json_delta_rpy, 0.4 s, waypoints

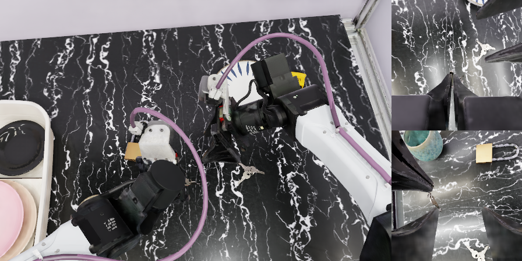R 329 -72 177, 1 87 -49, 96 -15 -24, 61. L 278 -13 162, 73 -35 -59, -21 -93 29, 4. Camera 55 -33 847, 41 -2 -91, -9 -100 -1

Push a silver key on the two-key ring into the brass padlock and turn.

{"right": {"position": {"x": -5.6, "y": 0.6, "z": -1.2}, "rotation": {"roll": -0.9, "pitch": -0.6, "yaw": -0.9}, "grip": 0.69}, "left": {"position": {"x": 18.3, "y": -1.8, "z": 20.8}, "rotation": {"roll": -23.2, "pitch": 0.4, "yaw": 13.9}, "grip": 0.00}}
